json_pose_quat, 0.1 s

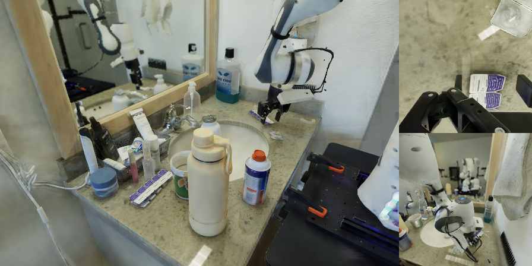R 428 -269 22, 14 -7 -99, 52 85 1, 68. Camera 112 617 495, 53 -68 -51, -79 -61 -1
{"arm": {"position": [0.428, -0.269, 0.022], "rotation": [0.075, 0.271, 0.960, -0.014], "gripper": 0.068}}

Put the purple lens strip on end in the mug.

{"arm": {"position": [0.432, -0.275, 0.006], "rotation": [0.083, 0.271, 0.959, -0.022]}}
